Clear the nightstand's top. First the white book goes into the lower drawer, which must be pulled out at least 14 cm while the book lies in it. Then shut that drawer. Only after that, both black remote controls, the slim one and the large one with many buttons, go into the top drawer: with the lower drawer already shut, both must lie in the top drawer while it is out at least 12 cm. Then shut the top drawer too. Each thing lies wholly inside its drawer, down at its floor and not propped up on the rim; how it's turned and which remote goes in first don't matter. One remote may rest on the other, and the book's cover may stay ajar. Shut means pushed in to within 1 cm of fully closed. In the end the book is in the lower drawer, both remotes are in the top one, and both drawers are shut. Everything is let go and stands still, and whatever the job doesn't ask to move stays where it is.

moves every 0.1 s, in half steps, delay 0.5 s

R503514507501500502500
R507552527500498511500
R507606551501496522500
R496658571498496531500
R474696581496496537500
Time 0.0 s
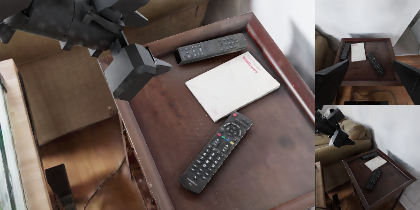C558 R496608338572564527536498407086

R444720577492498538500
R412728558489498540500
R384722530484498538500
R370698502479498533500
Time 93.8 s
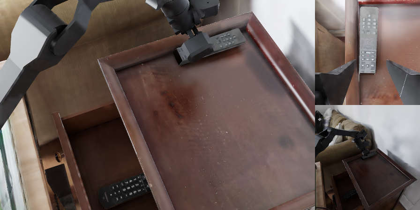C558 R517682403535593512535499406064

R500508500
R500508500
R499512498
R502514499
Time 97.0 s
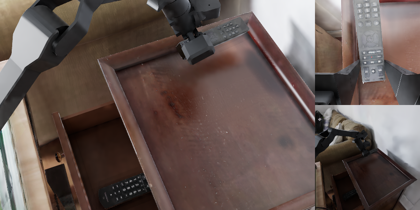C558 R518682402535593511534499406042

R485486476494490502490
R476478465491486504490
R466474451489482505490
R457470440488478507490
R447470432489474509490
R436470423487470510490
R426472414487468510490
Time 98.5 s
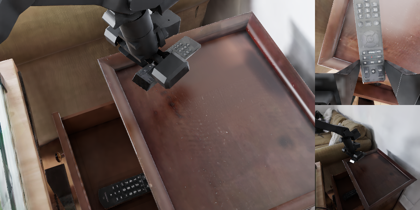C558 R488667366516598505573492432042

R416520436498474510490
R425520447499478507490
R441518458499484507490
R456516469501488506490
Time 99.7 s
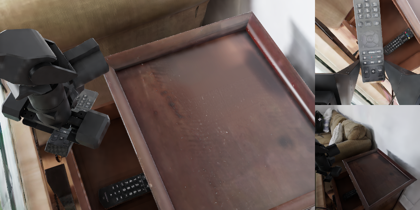C558 R451672335498600504594503467042

R504522498467510510490
R506522499467510510490
R504524498467510510490
R504524500466508508490
R508522503480518504490
R513522505494530502490
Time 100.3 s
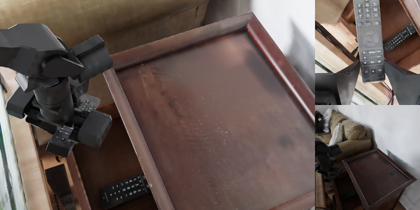C558 R451674335494599490593502463042

R516524506501536502490
R514524507501536502490
R514524507500536500490
R514524507500536500490
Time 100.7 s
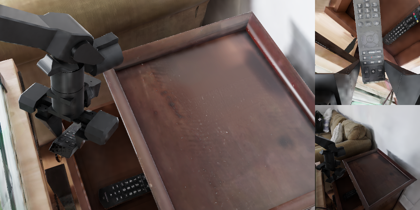C558 R452679335487595470590498456042

R514524507499536503490
R514524507497536503490
R515524509501530497490
R517524510505522491490
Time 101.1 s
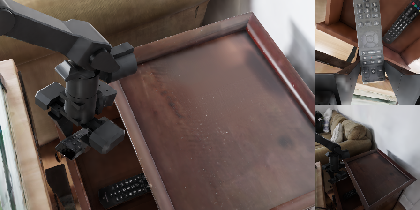C558 R454684336480595475576499435042

R513520505505514491490
R514520507505514491490
R516522506505516491490
R513520505505514491490
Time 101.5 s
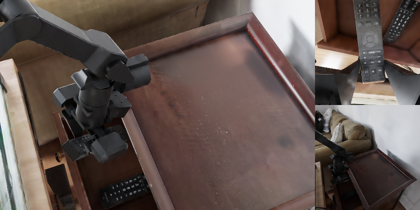C558 R457689338475595480556498417042

R516520506507514491490
R516522506507516491490
R514522507505514491490
R511522506508508483490
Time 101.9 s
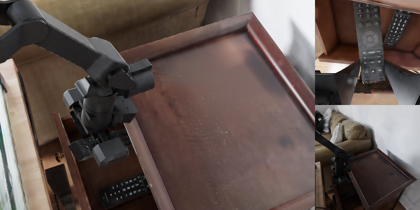C558 R461694339480597486548497412042

R511524504511502476490
R508528503513500470490
R511526504513500468490
R508526503513500468490
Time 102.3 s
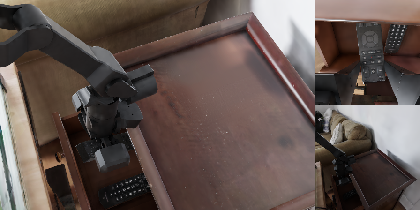C558 R463697340485599492540498408042

R511526504513500468490
R505528502511502476490
R503528501509502481490
R500528500506500484490
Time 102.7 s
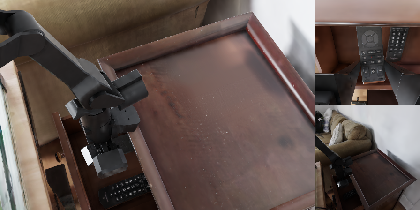C558 R465703341503600500539499408042

R499528498506500484490
R500528500506500484490
R500528500506500484490
R503526501504500489490
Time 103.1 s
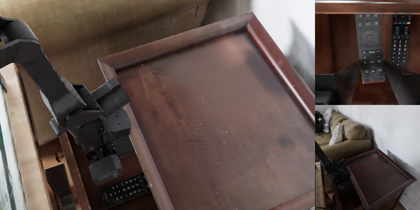C558 R466709342523597508538499408042

R503524501
R505524502
R507524501501500497490
R505520502
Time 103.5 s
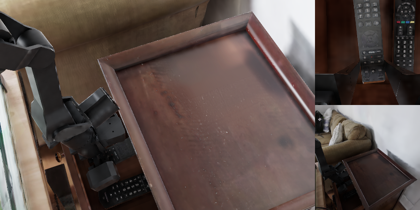C558 R466715342533594512539498408042

R505514502
R503510501
R502508499
R500506500
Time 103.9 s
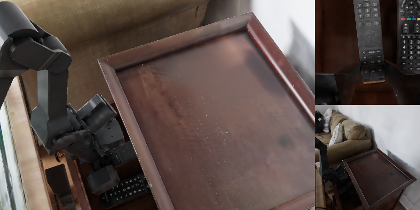C558 R467720342534593513538499408042

R503504501
R503502501501500497516
R503500501501500497516
R499500498500500500516
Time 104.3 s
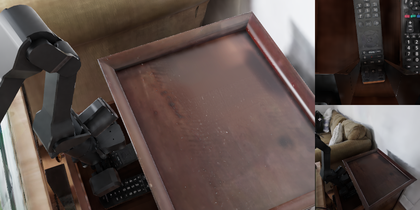C558 R467722342534593513538499408042

hold
hold
hold
hold
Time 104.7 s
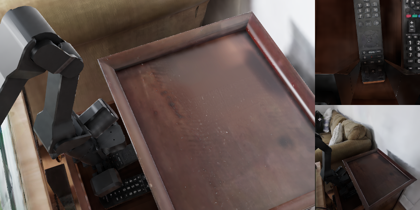C558 R468722343536593513538499408057

hold
R496488500499500503500
R492478497498500505500
R489472496498500505500
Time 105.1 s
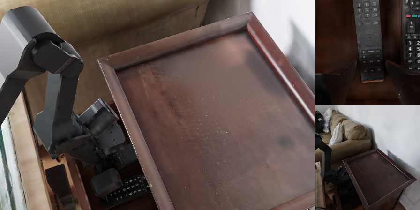C558 R468722343535593513538499408057

R489472496498500505500
R489472496498500505500
R492472497498500505500
R492476497498500505500
R489478494497500508495
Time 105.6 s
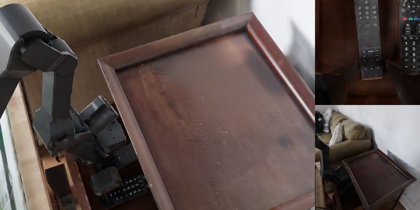C558 R467719342533594512539498408057

R486478488496500511495
R484478487494500511500
R490482491497502508500
R488482492498500510492
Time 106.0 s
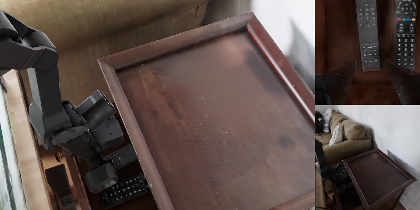C558 R465713341529595510539498408057

R489478490496500511492
R486476488496500511500
R484478487496500511500
R488482492497500508500
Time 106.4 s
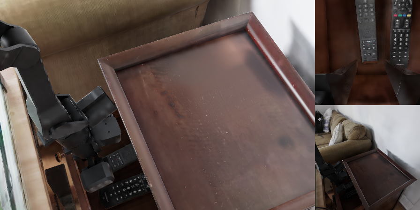C558 R462709339523597507539498408052

R485484491495500513494
R483484486493500518494
R483484486493500518500
R482486488492500517495
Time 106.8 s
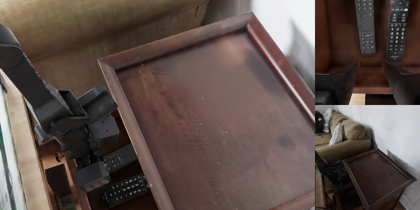C558 R459705337516599505539498408044

R481484486493500518492
R481486486493500518500
R491492493498500510500
hold
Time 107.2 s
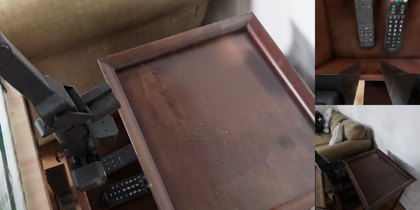C558 R455701334503600499539498408034

hold
hold
hold
R491498493496500506500
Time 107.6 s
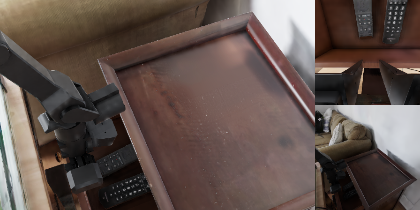C558 R452699332494600496539499408030

R479500487494500511500
R475500482493500514500
R478500483495500513500
R479500487495500513492
R477500486493502514492
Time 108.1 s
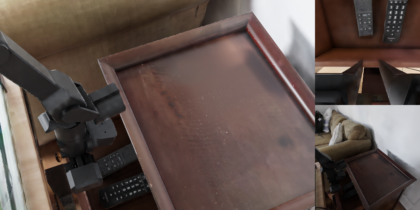C558 R452699332494600496539499408030

R476498484494500516500
R479500487497500512500
R491512493498500505500
R495524498
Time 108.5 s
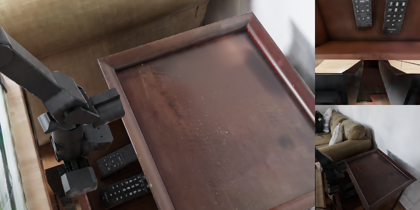C558 R447699328484598492539498408023

R497530499
R500530500
R500522500
R505510502
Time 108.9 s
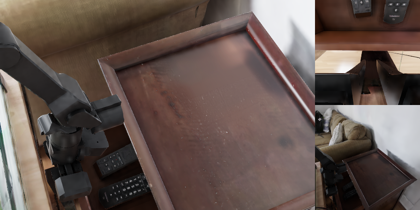C558 R443699326476596488540499408022

R510502502501500497500
R513502505502500495500
R511502506503500492500
R511502504503502492500
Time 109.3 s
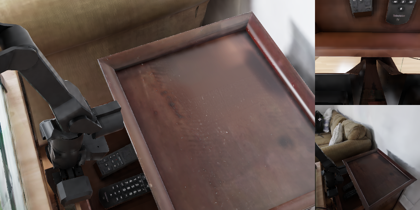C558 R443705326477597489540499408022

R510502502502502495500
R513502505504500494500
R518502505503500492500
R515502504503500492500
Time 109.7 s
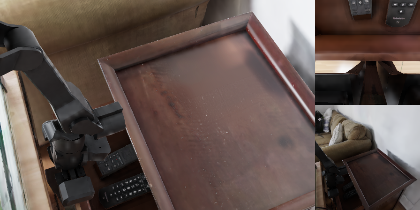C558 R445705327479597489540499408022

R513502505503500492500
R520502507505500487500
R530502509507500482500
R534502509509500481500
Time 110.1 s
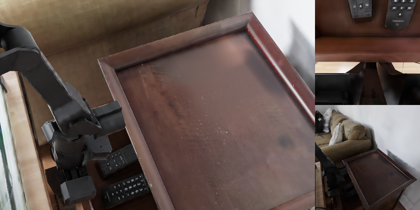C558 R447706328483598492539499408022

R529500507506500484500
R525500507504500485500
R528500510505500482500
R533502510507502482500
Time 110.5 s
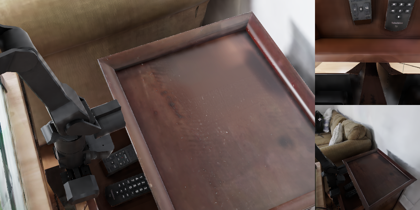C558 R451706329492600496539499408022

R527502508507502486500
R527500508506500484500
R528500510507500482500
R532500513507500482500
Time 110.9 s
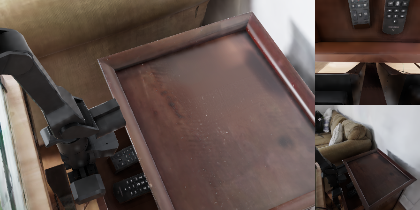C558 R455707330501600499539498408022

R529500512506500484500
R529500512508500483500
R529500512507500482500
R532500513507500482500
